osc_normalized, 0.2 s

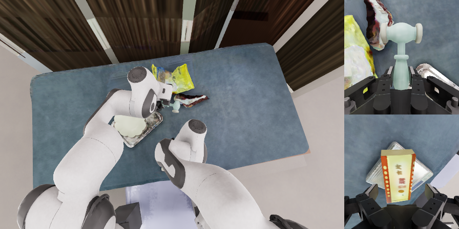R 318 -114 58, -28 32 -91, -92 -37 16, 85. L 596 -112 103, -6 -21 -98, -93 37 -2, 27. Camera 322 -104 1009, 22 -5 -97, -20 -98 0

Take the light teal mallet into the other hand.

[0.209, 0.001, 0.256, 0.090, -0.083, -0.007, -1.00, -0.199, 0.195, 0.061, -0.002, 0.005, 0.345, 0.99]
